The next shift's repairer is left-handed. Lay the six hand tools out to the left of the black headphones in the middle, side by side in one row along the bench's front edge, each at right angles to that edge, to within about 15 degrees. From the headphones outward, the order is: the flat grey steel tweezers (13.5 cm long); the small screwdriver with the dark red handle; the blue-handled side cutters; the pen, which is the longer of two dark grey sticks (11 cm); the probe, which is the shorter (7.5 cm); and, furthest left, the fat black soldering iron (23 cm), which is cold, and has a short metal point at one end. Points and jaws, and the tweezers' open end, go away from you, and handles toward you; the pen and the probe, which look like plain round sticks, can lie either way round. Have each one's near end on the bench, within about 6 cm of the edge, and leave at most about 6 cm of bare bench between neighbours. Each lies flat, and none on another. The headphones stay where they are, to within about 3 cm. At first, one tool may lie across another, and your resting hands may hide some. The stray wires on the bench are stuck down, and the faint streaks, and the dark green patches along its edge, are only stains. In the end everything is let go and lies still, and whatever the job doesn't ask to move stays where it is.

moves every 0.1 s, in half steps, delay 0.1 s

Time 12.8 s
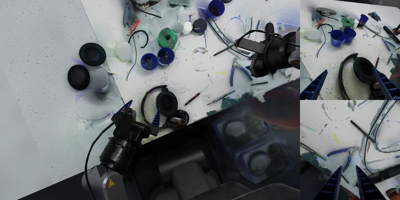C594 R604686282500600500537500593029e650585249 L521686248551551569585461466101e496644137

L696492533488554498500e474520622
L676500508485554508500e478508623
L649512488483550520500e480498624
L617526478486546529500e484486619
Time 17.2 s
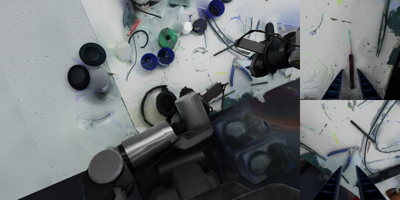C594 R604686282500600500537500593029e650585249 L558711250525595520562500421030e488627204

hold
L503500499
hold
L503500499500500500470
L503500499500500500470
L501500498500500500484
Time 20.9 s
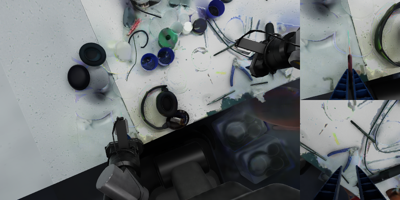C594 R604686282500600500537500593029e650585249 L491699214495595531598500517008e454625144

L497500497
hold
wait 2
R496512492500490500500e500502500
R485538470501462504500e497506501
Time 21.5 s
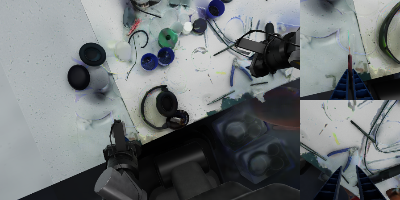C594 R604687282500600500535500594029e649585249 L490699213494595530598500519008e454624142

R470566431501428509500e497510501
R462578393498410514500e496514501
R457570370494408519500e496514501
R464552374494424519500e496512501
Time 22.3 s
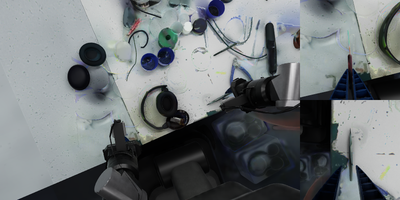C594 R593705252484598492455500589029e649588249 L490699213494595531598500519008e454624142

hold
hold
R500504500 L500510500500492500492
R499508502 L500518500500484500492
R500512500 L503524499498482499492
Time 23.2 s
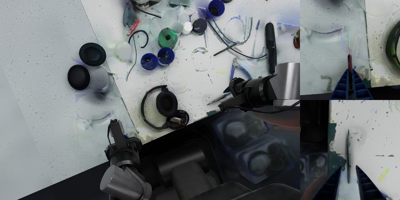C594 R592707253484598492454499589029e648590249 L490705214488595529593500536008e464632139

R501512496499498497500 L501524496498492499492
R503514497 L503520497e535518482
R503516499 L505518497e538518481
R501514496 L503514497
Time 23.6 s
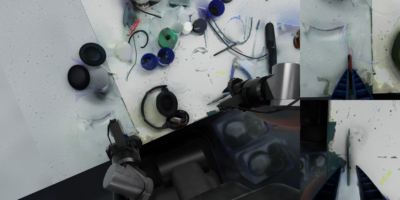C594 R592709253485599492453500588029e647591250 L490709213488595528592500539008e468634137

R502510494 L501510498
R501506496500500500470 L502506501500500500515
R503504499500500500470 L502504501500502500515
R501502496498502499485 L503502499500502500511
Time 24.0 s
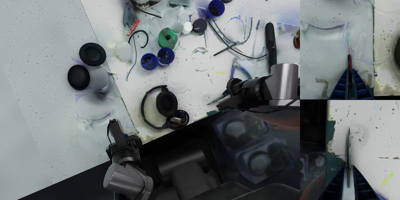C594 R592710253485599492453499588008e646592250 L490710214487595529592500539021e470635136

R501502496498502499493 L503502497
R501502498500500500493 L503502497
R501502498500500500493
hold
R503456499 L500454500
R503408499 L500406500
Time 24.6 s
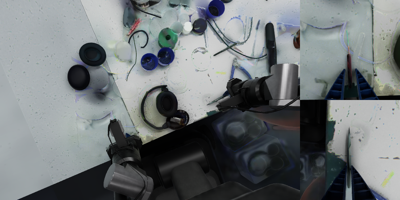C594 R593708251485599491453501588008e647589249 L490707212488595527592501539022e466632139

R480386508501504503493 L519390519502512494508e379430591
R463388509501508503493 L539396530501524492508
R474434508 L513436523502522501500
R489478509 L505480510
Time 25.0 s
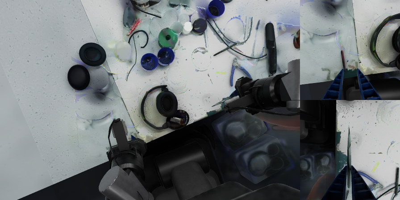C594 R589688252484598492456500590008e651580248 L495689216496595530596495528029e453624149

hold
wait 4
R490510505e491512508 L500500500500500500500
R465536511503500499493e470546522
R431564511e444584530
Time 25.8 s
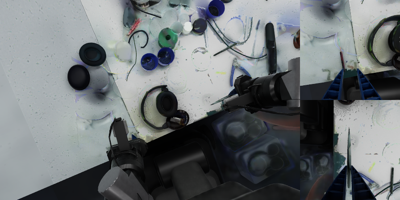C594 R586691254485599493457499590008e647584250 L495688216496595530596496528029e451623151

R408578499498504499493e430606525
R409572489497510501493e433602512
R435550485497508503493e456570500
R472522489e482532496
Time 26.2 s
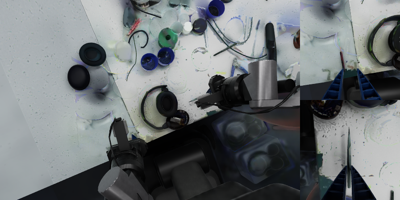C594 R570703254484599493460500592008e637598253 L495688216496595530596496528029e451623151

R495506496
hold
hold
hold
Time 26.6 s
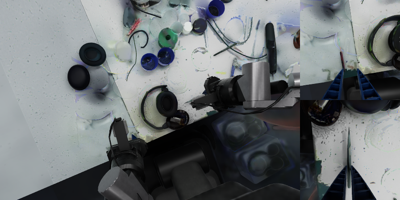C594 R568704253484598493461500592008e635602253 L495688216496595530596496528029e451623151

R500510500
R500516500
R501520498
R503522497
R503520497
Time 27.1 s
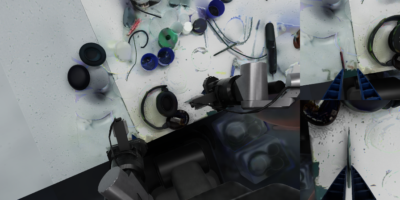C594 R568708253484598493461500592008e635603252 L495688216496595530596496528029e451623151

R503518499
R503514499
R503510497
R503506497500500500516
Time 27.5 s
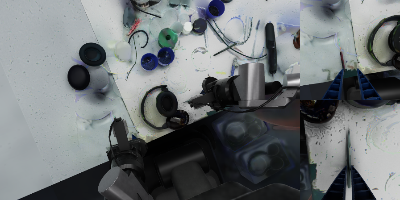C594 R568710253484598493461500592008e634605252 L495688216496595530596496528029e451623151

R501504496500500500516
R503502499500500500512
R503502499
R503502497
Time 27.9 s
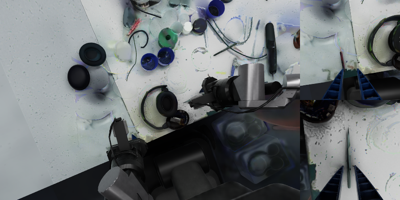C594 R568710253483598493461500592023e634605252 L495688216496595530596496528029e451623151

hold
hold
R500482500
R500464500
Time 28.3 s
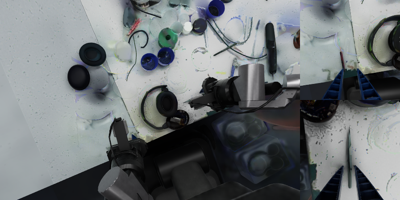C594 R569710252484598493461500592023e635603252 L495688216496595530596496528029e451623151

R518430508501514492507
R537406514503528484507
R520438515505516491500
R499478508
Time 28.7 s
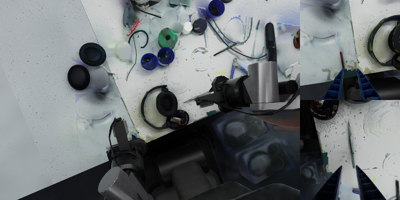C594 R574696254490599495472502596029e638597253 L495688216496595530596496528029e451623151

R499496502
R499498504
R499498504
R497498503
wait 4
R522506505498502499500e513496494
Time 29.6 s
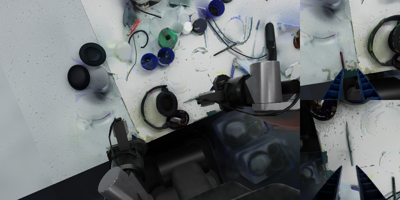C594 R574696254490599496472502596029e640595252 L495688216496595530596496528029e451623151

R575522521497506497500e545484477
R650538537498512493500e580470455
R709540542501516490500e597452437
R735528535504516487500e590438431
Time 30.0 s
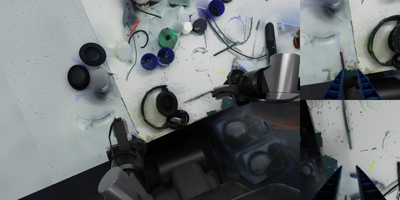C594 R599701261492600496477502597029e650590246 L495688216496595530596496528029e451623151

R717510525508514484500e568438440
R648500511506508487500e538456460
R564500498502504494500e516482482
R517502493
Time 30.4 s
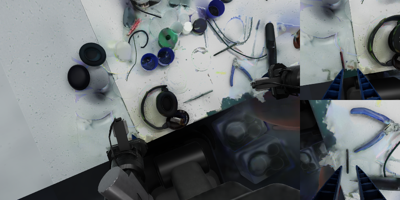C594 R629702265500600501483499598029e661582237 L495688216496595530596496528029e451623151

R503500497
hold
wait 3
L507502504501504498500e500502506
L530508518499514496500e503508522
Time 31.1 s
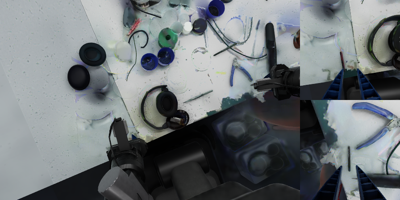C594 R630702265500600500483500599029e661581237 L496689216497595530596495528029e452624153

L560514535499530491500e509514549
L592516554502544488500e514516572
L610516562504554487500e520514591
L629512564504564487500e526508607
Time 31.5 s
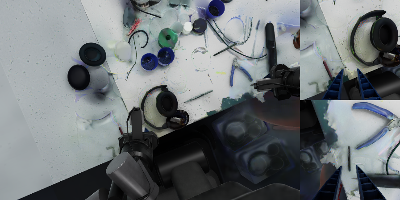C594 R630702265500600500483500599029e661581237 L513692225513595529599487497029e455625165

L635508564506570489500e534498621
L636502562509574490500e543486626
L627500555512574496500e548472623
L612500550515572501500e555460619
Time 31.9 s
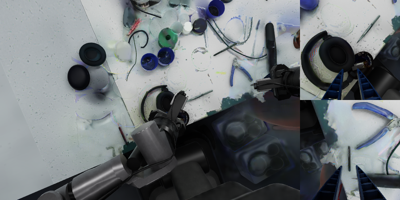C594 R630702265500600500483500599029e661581237 L540693237533592521582483446029e463623189

L596498547516566503500e559452608
L578498545517558506500e560448593
L562498542516550508500e556448578
L544498538516540509500e551452561
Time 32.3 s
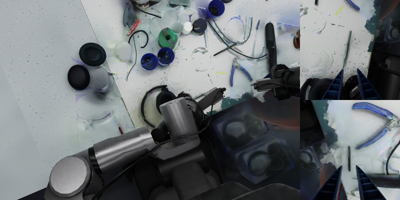C594 R630702265500600500483500599029e661581237 L558693246539591516551493414029e473614208

L529498533512528508500e539462542
L516500520507516504500e524478523
L506500508504506501500e508492507
hold
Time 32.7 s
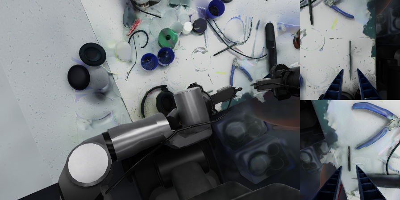C594 R630702265500600500483500599029e661581237 L561693250537591516540500408029e479608215

hold
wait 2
R498504499 L503510499
R498508499 L503520499
R497512501 L503526497
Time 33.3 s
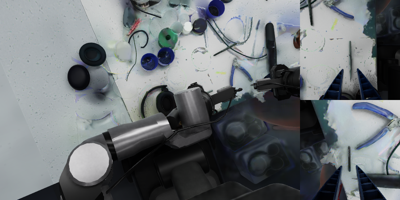C594 R629703265500600500483500599029e661581237 L562694251537591517539501408029e480609215

R498512499 L503526497
R498512499 L501526496
R501512498 L501528498
R501512498 L501528498
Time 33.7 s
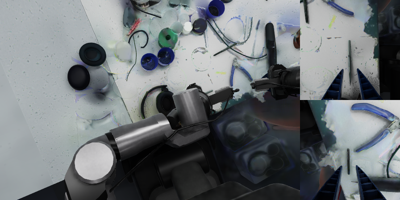C594 R629705265499600501483499599029e661583238 L562699250537591517539501408029e481611214

R501514496 L501526498
R501514498 L501526498
R503512497 L501528498
R503512499 L501528498
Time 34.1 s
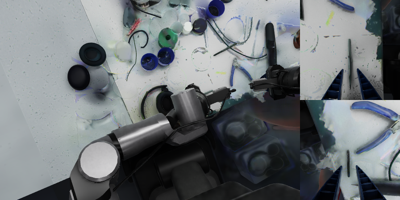C594 R628707265499600501483499599029e660585238 L562705250537591516539500408029e483614213

R503512497 L501526498
R501514496 L501522498
R501516496 L501518498
R501514496 L501514498
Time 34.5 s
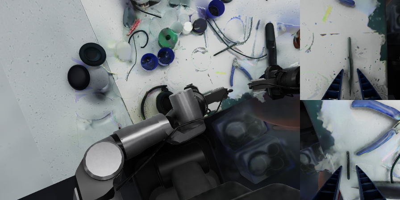C594 R629709265499600501483499599029e660587238 L562709250537591516539500408029e484616212

R503512499 L501510498
R503508499498500499470 L501506498500500500470
R503504497498500499470 L501504498500500500470
R501502498500500500485 L501502498500500500484
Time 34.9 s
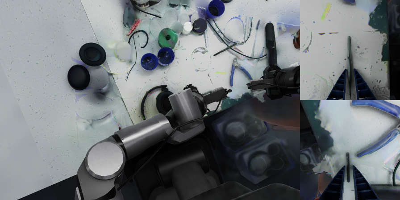C594 R629711265499600500483500599005e659588239 L562710250537591517539501408007e485617212

R501500498500500500495 L501502498498500499493
R501500496499500497495 L501502498498500499493
R503502497499500497495 L501502498500500500493
R498454499 L501454498
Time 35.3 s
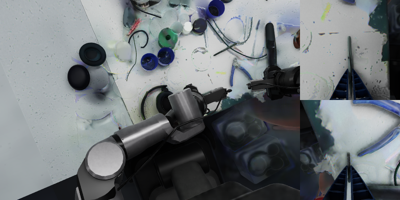C594 R629711265500600500483500599005e659587238 L562710250538591516539500408007e484616212

R497406501 L499408497
R480388502495486503495 L482386503503512505493
R458394494490472505495 L465390497502524513493
R432410490492470504495 L446400491502528513493
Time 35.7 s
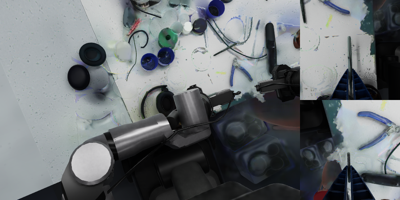C594 R627694262499600495476505597005e662577237 L560694248535593513533501406007e479607215

R416422485497470501495 L435406487503528511493
R408428478499480502495 L423414483500526513493
R406428477501494503495 L428412482501528511493
R408428478 L428414482501528509493
